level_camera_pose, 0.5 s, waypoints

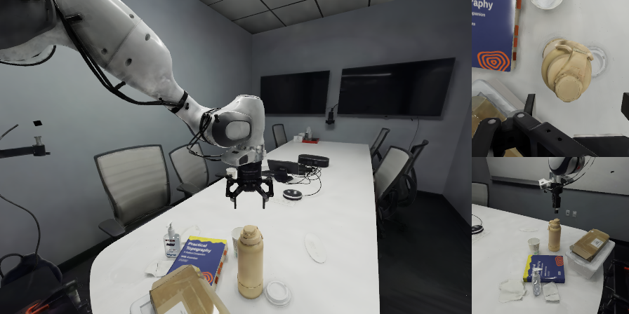R 40 326 552, 0 100 3, 100 0 -3, 88. Camera 653, 0 27 96, 100 1 0
R510582388500600503600500497088

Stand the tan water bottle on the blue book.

R511586387500600500600500493088
